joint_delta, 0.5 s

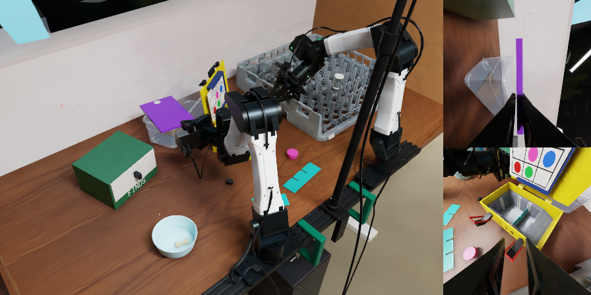R joints 0 100 70 -38 -50 -63, 378 -135 152, 26 75 -61, 95 -32 0, 29. L joints -21 115 41 67 -32 -93, 476 174 131, 97 21 -10, 10 -2 99, 8. Camera -356 698 881, 58 -48 -66, -63 -77 0

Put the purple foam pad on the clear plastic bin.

R500499493515490503501 L498496492507506503494
